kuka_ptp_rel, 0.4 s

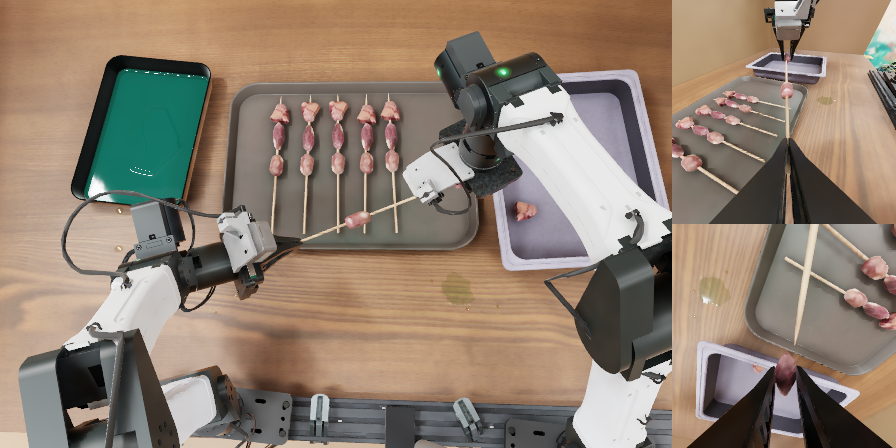R joints 28 118 102 -74 3 -96, 355 -73 120, 1 -3 -100, 84 55 0, 22. L joints 21 79 22 -17 69 72, 236 170 103, 42 -84 -33, -89 -45 1, 3. Camera 32 53 880, 29 7 -95, 11 -99 -4

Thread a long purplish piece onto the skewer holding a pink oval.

R: PTP_REL {A1 -0.02, A2 -0.06, A3 -0.07, A4 0.07, A5 0.00, A6 -0.03}
R: GRIP(10.1)
L: GRIP(0.0)
